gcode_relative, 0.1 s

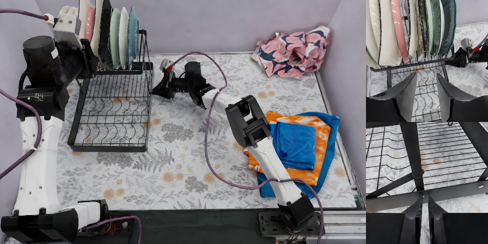R 505 155 68, 16 98 -14, 99 -17 -4, 6. L 361 285 405, 94 -17 -29, -17 -98 1, 29. Camera -185 18 964, 52 2 -86, 0 -100 -2

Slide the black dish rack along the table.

T1 G91 G1 X-1.1 Y4.9 Z0.6 A0.2 B-0.1 C0.1 S5.8
T2 G91 G1 X0.0 Y0.0 Z0.0 A0.0 B0.0 C0.0 S29.1
